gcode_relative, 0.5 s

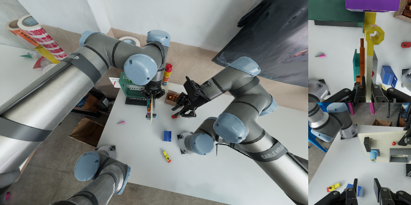R 180 -157 312, -19 59 -78, 97 -1 -24, 33. L 274 -49 277, -27 6 -96, -16 -99 -2, 8. Camera 69 6 762, 37 -13 -92, -15 -99 7

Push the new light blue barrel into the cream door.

T1 G91 G1 X0.0 Y0.0 Z0.0 A0.0 B0.0 C0.0 S33.2
T2 G91 G1 X-0.1 Y0.2 Z-5.0 A0.0 B0.0 C0.0 S0.0
